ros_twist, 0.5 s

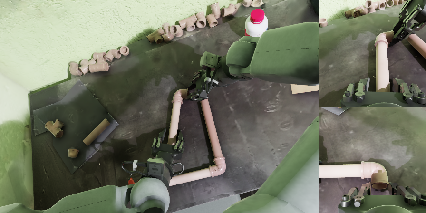R 476 -216 15, 23 57 -79, 92 -39 -1, 34. L 366 -133 13, 75 -26 -61, -39 -91 -10, 50. Camera 76 -244 847, 42 14 -90, -24 -94 -26

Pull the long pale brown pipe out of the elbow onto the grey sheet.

right_twist: {linear: {x: 0.000, y: 0.000, z: 0.000}, angular: {x: 0.00, y: 0.00, z: 0.00}}
right_gripper: {position: 0.000}
left_twist: {linear: {x: -0.001, y: -0.001, z: 0.003}, angular: {x: 0.00, y: 0.00, z: 0.00}}
left_gripper: {position: 0.007}
